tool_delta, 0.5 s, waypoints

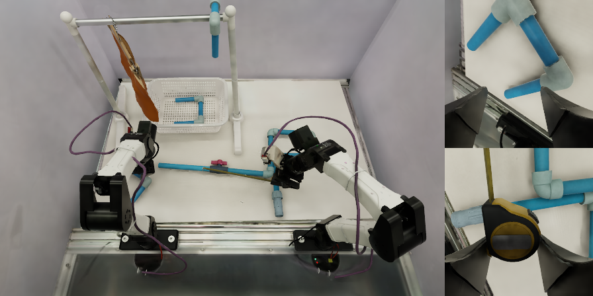R 222 852 357, -44 90 8, 20 1 98, 54. L -335 883 382, -53 84 10, 82 48 30, 65. Camera 967, 0 87 49, 100 0 0

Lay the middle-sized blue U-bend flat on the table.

R598445572489499522475 L529505505477487452513
